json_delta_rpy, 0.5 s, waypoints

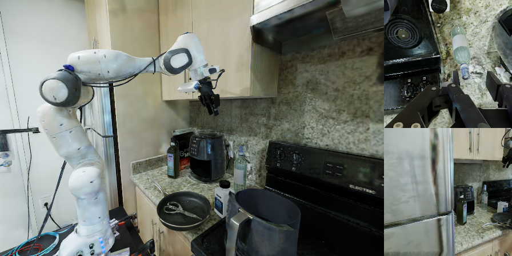R 498 -215 509, 42 -3 -91, 17 98 5, 39. Camera -48 -737 549, 62 77 -15, 78 -62 -1

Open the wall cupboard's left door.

{"arm": {"position": {"x": 4.1, "y": 183.2, "z": 114.3}, "rotation": {"roll": -4.5, "pitch": -23.1, "yaw": 5.3}}}
